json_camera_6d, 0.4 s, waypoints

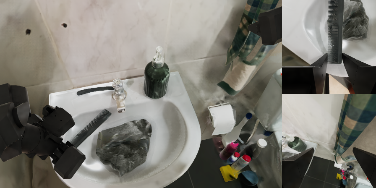R 289 -165 484, -34 -17 93, 89 -38 25, 86. L -201 145 564, 21 37 91, 79 48 -38, 28. Camera 579, 0 -55 -84
{"right": {"position": [0.289, -0.165, 0.484], "rotation": [-0.308, -0.911, -0.275, 0.890, -0.378, 0.255], "gripper": 0.086}, "left": {"position": [-0.201, 0.145, 0.564], "rotation": [0.573, -0.797, 0.191, 0.792, 0.479, -0.379], "gripper": 0.028}}

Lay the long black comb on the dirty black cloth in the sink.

{"right": {"position": [0.289, -0.165, 0.484], "rotation": [-0.308, -0.911, -0.276, 0.890, -0.378, 0.255], "gripper": 0.086}, "left": {"position": [-0.137, 0.167, 0.593], "rotation": [0.494, -0.828, 0.266, 0.844, 0.383, -0.374], "gripper": 0.021}}
